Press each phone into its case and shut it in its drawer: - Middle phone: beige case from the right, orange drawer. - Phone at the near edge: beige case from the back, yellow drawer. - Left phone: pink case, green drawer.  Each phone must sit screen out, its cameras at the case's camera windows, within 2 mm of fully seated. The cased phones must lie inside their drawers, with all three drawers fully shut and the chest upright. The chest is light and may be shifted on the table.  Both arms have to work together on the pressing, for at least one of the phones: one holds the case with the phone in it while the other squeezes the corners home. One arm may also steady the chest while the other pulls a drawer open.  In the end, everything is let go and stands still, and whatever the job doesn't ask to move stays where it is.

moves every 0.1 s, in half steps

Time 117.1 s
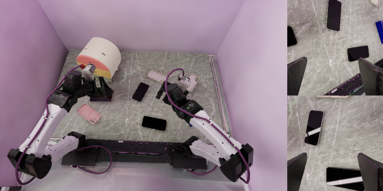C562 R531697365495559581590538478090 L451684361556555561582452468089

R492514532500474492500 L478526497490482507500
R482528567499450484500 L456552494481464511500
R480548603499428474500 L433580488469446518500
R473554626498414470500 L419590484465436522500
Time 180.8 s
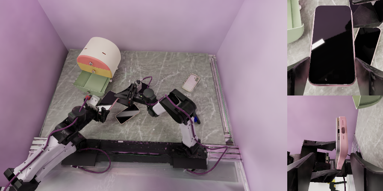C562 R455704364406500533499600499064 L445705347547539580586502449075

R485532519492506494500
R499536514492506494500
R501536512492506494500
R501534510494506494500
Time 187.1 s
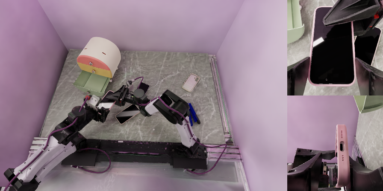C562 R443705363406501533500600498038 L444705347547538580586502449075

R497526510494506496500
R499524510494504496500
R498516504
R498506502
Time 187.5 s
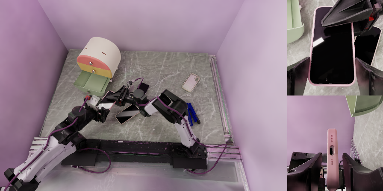C562 R443708365406503535502600496038 L444705347547539580586502449075

hold
hold
hold
hold
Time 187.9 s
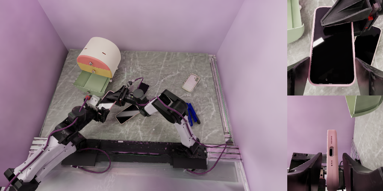C562 R443708365407503536502600496038 L444705347547539580586502449075

hold
R500500498500500500462
R500500498502500500462
R500500498502500500475
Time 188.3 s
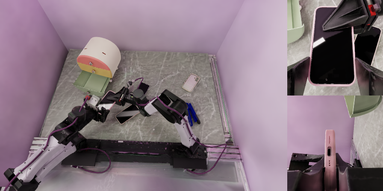C562 R443709365407504536502600495010 L444705347547538580586502449075

R500498496502500500491
R500498498502500500490
R500498498502500500490
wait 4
R502500498500500500540
R502500498500500500540
R502498498500500500540
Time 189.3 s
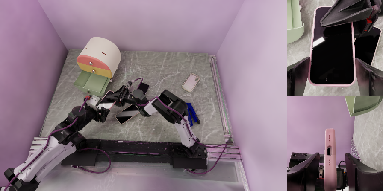C562 R442709364407504535502600495046 L444705347547538580586502449075

R504500502500500500540
R504498504500500500539
R504500504500500500527
R504500502
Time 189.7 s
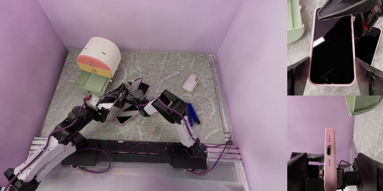C562 R442709364406504535502600495089 L444705347547539580586502449075

hold
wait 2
R526498491
R547496481502498502500
R573494472
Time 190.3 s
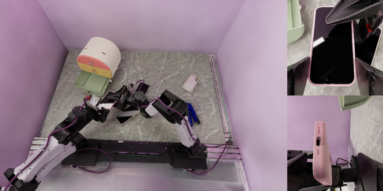C562 R445712362407507535505600493089 L444705347547539580586502449075

R583472475506500508500
R573458478511500509500
R561454481511498511500
R569466480508496506500
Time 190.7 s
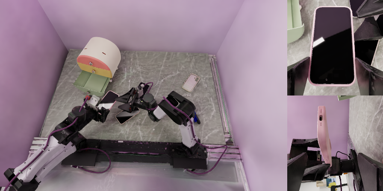C562 R457712359407508537505600492089 L444705347547539580586502449075

R589480479506496500500
R614498502497502482500 L472494506498500500490
R623508523494506466500 L447490511494498502490
R622516541490508457500 L407478529492492504490
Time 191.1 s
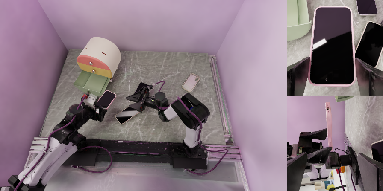C562 R473710360409512540509599491089 L440706349544541580588502452075

R621534543483508449500 L398460538494494504490
R620560537475506441500 L407450555494500504490
R620570537469506438500 L420454570496504504490
R624560541469506438500 L443462589496508502490
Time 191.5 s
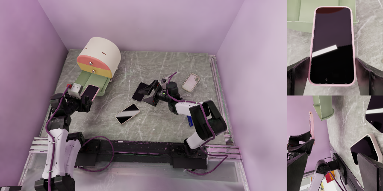C562 R495714373420536549533593485089 L416703359526551582595501470075

R630554541471508438500 L454458607502508502490
R634552539471508438500 L468452606510506503490
R638552539468510436500 L475448597514504503490
R642552540468512434500 L487450563518502503490
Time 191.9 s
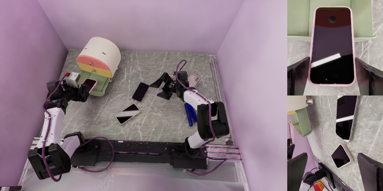C562 R516717384438559551555580475089 L411703373527556579595499469075

R647558542466514434500 L494458536516502501490
R650564538464516434500 L499466518512502501490
R650560538464516434500 L503472510510502499490
R652554540466516434500 L503474510508502500490
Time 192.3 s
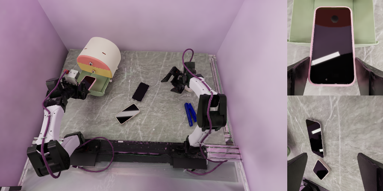C562 R536723394460577550570561463089 L410702375526554580595500469075

R653548542468518434500 L503474510508502500490
R655544542468518436500 L503474510508502500490
R657542542468520436500 L502480506508502500490
R656540540468520436500 L504488502
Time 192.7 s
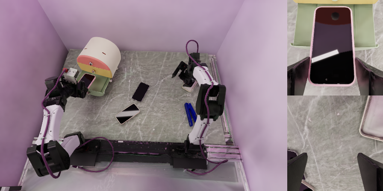C562 R558729405488589545580535452089 L410699376526552582595502469075

R656538538468520436500 L504496500
R632534527471518446500 L504498498
R611528520476516455500 L504500498
R572520500480510471500
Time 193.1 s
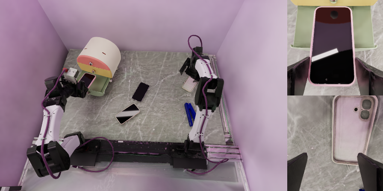C562 R578733414514592538582510443089 L410698376527550582595502468075

R545512488483508481500
R527508480485504489500 L500504498
R519506483488504493500 L500506498
R517508487490504493500 L500506498
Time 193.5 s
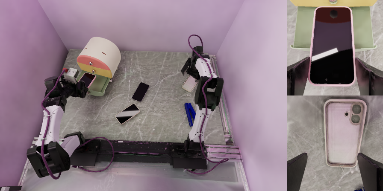C562 R582734414520592534581504442089 L410697376527550582595502468075

R515510487490504495500 L500506498
R513510489492504494500 L500506498
R509508489494502498500 L500506498
R508504494 L500506498
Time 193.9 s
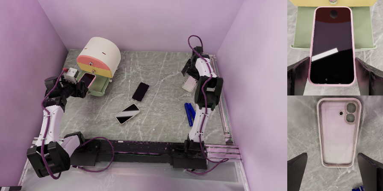C562 R584735413523592530581499441089 L410697376527550582595502468075

L500506498
L500506498
R498498504 L500506498
R496498504 L500506498
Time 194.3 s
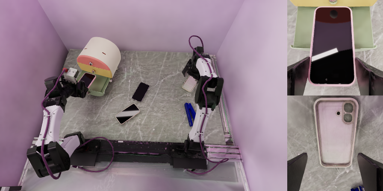C562 R585735412523593530580499440089 L410697376527550582595502468075

R496498504 L500506498
R496500502 L500504498
L500504498
hold
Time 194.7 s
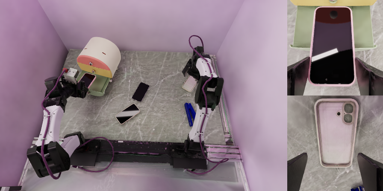C562 R585735412523592530580499441089 L410698376527550582595502468075

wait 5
R508512506 L501518510486500505490
R521522509 L501534520476498507490
R521528509 L504548532467498512490
R521530509 L504546538463496514490
R514524507 L500530544473496516490
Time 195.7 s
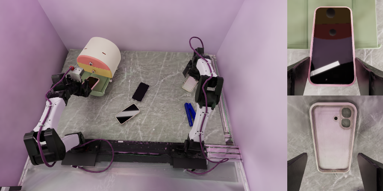C562 R587738413523593529581498441089 L413707380527563573594499466075

R506524506 L499520548479494513490
R502530502 L499516550489494511490
R502538496 L503514554492494508490
R502540496 L505510554498494506490
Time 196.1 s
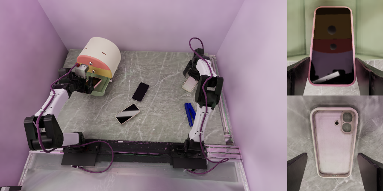C562 R587741414524592531581499441089 L414713386525570567594499466075

R502540494 L505502560504494506490
R502530494 L503498562510496503490
R502522494 L503504558512496501490
R502516496 L503500558514496501490
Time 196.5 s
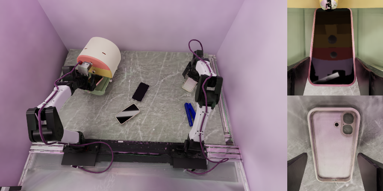C562 R587743414524592531581499441089 L416715392525568569594499466075

R502514496 L505504554514496501490
R502514494 L504502540510496501490
R502514492 L500500528508496502490
R502508496 L497504516504496504490
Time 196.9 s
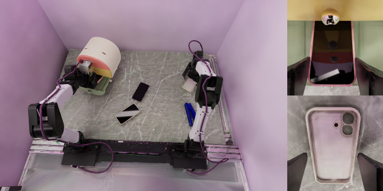C562 R587745413523592530581499441089 L417715397525565572594500467075

R500504498 L497512512
L497520510504498504490
L497528510506498502490
L496534506508498500490
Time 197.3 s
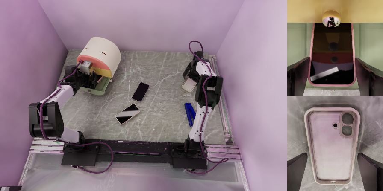C562 R588745413523592531581500441089 L417716398525562574594501467075

L498532506512498497490
L500528504508498498490
L500526498
L500524496
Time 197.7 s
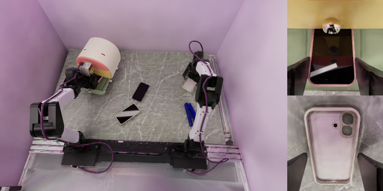C562 R588745413523592531581500441089 L417717399526556579595502468075

L500524494494500500490
L498526492492500500490
L497530488490500503490
L497532486488498503490
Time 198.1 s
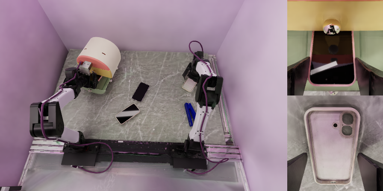C562 R588745413523592531581500441089 L418715400526554580595502467075

L495532486488498503490
L495528486490498503490
L497520488492500502490
L498510492
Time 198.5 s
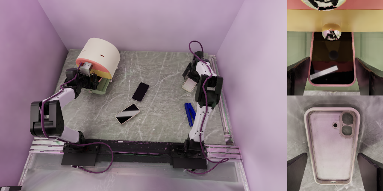C562 R588745413523592531581500441089 L417718399526557578595502468075

L498510492
L498510492
L498510492
L498510492
L498508492
R502500500500500498468 L497504488494500502490
R502500500500500498468 L497500486492500502490
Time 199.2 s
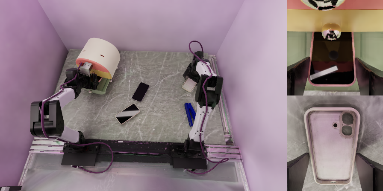C562 R588745413523592531581500441078 L417718399526557578595502468075

R502500500500500498476 L495496484492500502490
R502498500500502498483 L495490482492500502490
R502498500500502498483 L495486480490500503490
R502498500500502498483 L495480480488500503490
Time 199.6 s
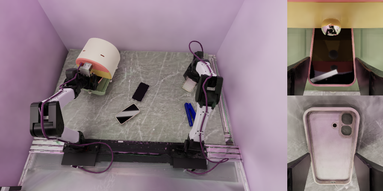C562 R588745413523593530581500441075 L417718398525559577595502467075

R502468496498500498490 L497472486486500503490
R502436494 L498468492484500505490
R479418485498478498490 L500468496490498503490
R459404484504456498490 L500470502
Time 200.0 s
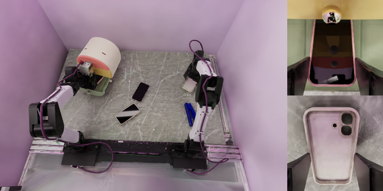C562 R587744411522593528581498441075 L416717396525565572594501467075

R430408472506432500490 L500474504
R406414461508414502490 L500476506
R393430452506406504490 L500476506
R391444452506402506490 L500476506
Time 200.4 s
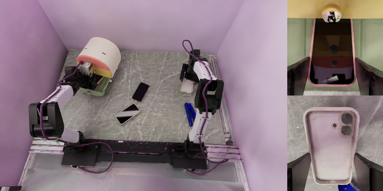C562 R576734405513594533595497470075 L416717396524565572594501467075

R394450458506400506490 L500476506
R396450460508400506490 L500476508
R396450458508400508490 L500478508
R395454448508400508490 L500478508508500500490
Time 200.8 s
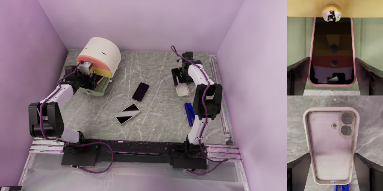C562 R558729396495594534598498520075 L416717396524567570595501468075

R394460438506400508490 L501480510508500500490
R396466430504398508490 L501480510508500500490
R396472424502398508490 L501480512510500499490
R397478419503400510490 L501480514510500497490
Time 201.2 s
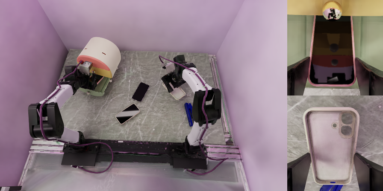C562 R542727385479594528578499562075 L416717395523568570595501468075

R399486411501400510490 L501482514510500497490
R401490405501400510490 L503482514510500497490
R402496399501400510490 L503482516510502499490
R404500395501402510490 L503484514510502499490
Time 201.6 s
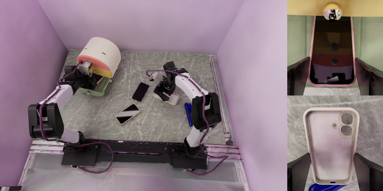C562 R528728370469594514542500591075 L416716395523567571595501469075

R406506389501402510490 L501486514508502500490
R408508387499402512490 L503488512506502500490
R410510385499404512490 L504492508
R410512385497404512490 L504494504
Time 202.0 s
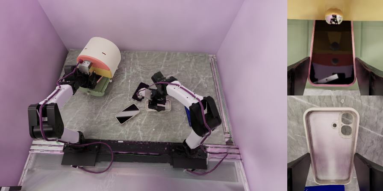C562 R515732352466594498496501600075 L416715396523565572595502469075

R412512385497406512490 L502496504
R412514385495406510490 L502496502
R424514398493420510490 L502496502
R437516411493432510490
